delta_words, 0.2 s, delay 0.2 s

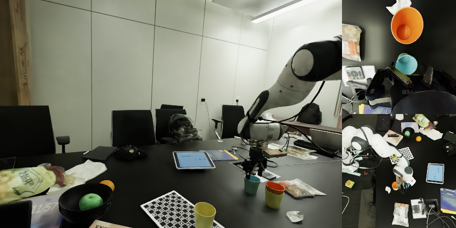R 465 424 827, 0 100 0, -90 -1 -43, 88. Camera 511, 1 13 99, 100 -6 0

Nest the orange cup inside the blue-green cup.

R right 43 up 45 near 75 tipaway 0 open 1
